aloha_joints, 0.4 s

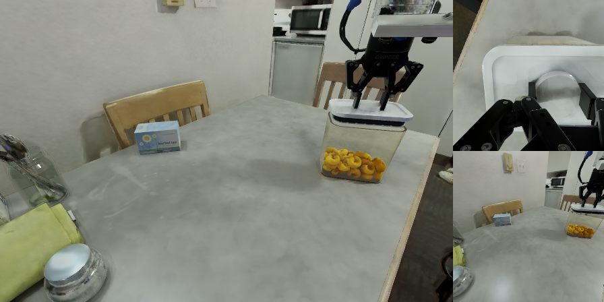R joints -17 1 0 -136 0 138 43, 474 -145 194, 0 1 -100, 88 47 0, 49. Camera 369 431 376, 60 -60 -53, -72 -70 -2
[-0.295, 0.016, -0.005, -2.382, 0.007, 2.402, 0.752, 0.55]

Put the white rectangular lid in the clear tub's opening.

[-0.293, 0.029, -0.009, -2.403, -0.005, 2.441, 0.759, 0.30]
